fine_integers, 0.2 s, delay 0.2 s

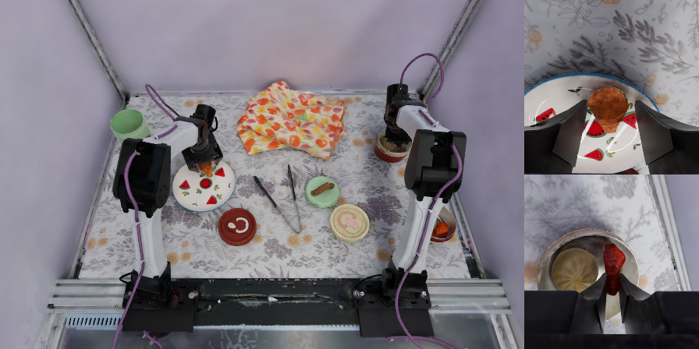R 479 -427 55, 35 -49 -80, -43 -84 33, 16. L 415 224 28, 32 13 -94, 42 -91 2, 61. Camera -176 19 937, 52 2 -86, 0 -100 -2
47916,-42688,5457,25789,-4945,6286,1583,41529,22370,2811,-29635,-6618,-5371,6148

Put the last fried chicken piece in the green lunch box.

47614,-42588,4813,25827,-4950,6266,2858,41598,22534,2632,-29642,-6645,-5363,825
